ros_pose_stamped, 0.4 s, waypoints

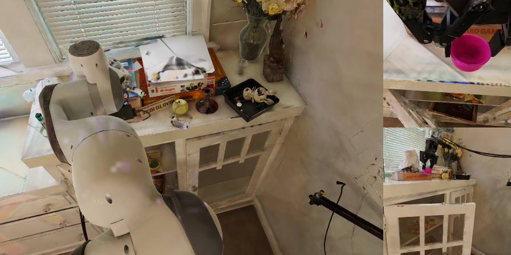R 770 -24 86, 21 0 -98, -16 -99 -3, 59. Camera 148 -3 747, 55 -30 -78, -48 -88 0
pose: {position: {x: 0.7704, y: -0.0242, z: 0.0864}, orientation: {x: -0.991, y: 0.083, z: -0.103, w: 0.008}}
gripper: {position: 0.0594}

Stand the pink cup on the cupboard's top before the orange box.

pose: {position: {x: 0.8040, y: 0.0005, z: 0.0733}, orientation: {x: -0.987, y: 0.090, z: -0.131, w: -0.013}}
gripper: {position: 0.0191}
